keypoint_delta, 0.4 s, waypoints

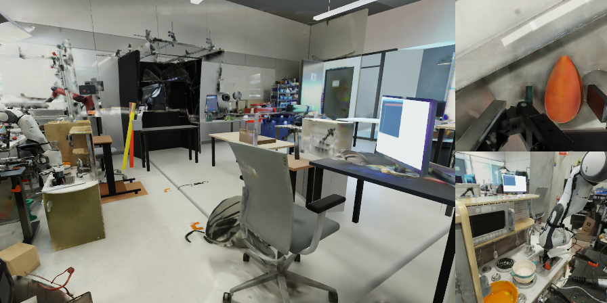R -1424 745 1845, 0 100 -1, -8 1 100, 59. Camera 691, 0 22 98, 100 0 0

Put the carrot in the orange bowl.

R500499503499501498500500507
